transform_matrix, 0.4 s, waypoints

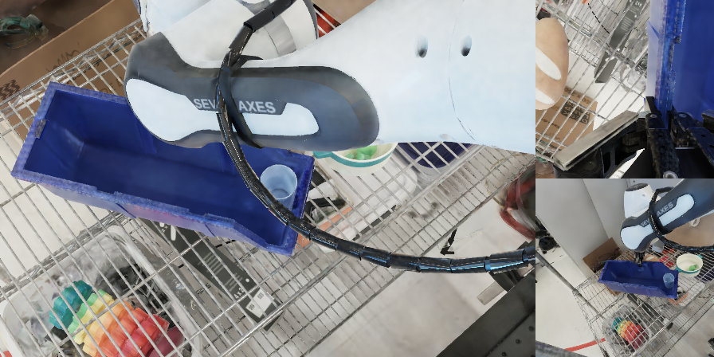R 759 155 141, 10 10 -99, -63 78 1, 9. Camera 340 332 864, 35 -26 -90, -60 -80 0
matrix: -0.771 -0.629 0.102 0.759 -0.621 0.778 0.099 0.155 -0.141 0.013 -0.990 0.141; gripper: 0.009

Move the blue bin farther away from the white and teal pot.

matrix: -0.506 -0.860 0.073 0.719 -0.850 0.511 0.130 0.302 -0.149 0.004 -0.989 0.141; gripper: 0.000
